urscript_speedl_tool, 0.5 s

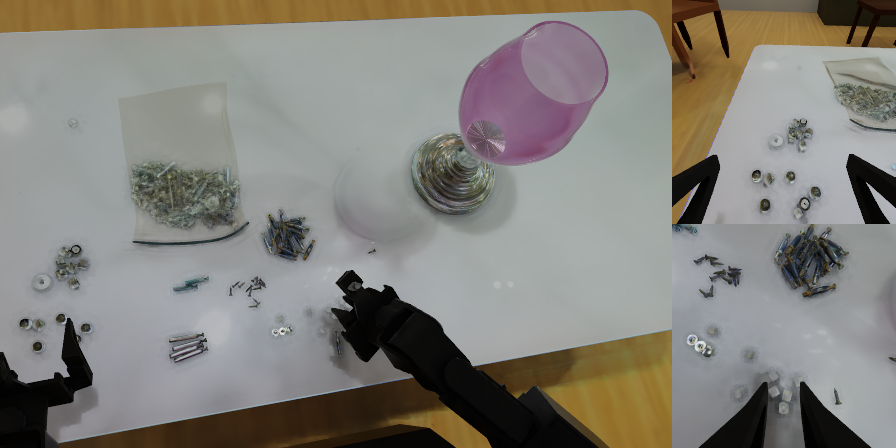R 169 874 147, -44 81 40, 68 0 74, 24. L -264 795 85, -19 36 91, 98 -2 21, 99. Camera 920, 17 94 31, 98 -18 0

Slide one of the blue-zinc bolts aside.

speedl(in_tool([-0.072, 0.060, -0.040, -0.24, -0.05, 0.32]), a=5) # right
rq_move(192) # right
speedl(in_tool([0.000, 0.000, 0.000, 0.00, 0.00, 0.00]), a=5) # left
rq_move(3) # left
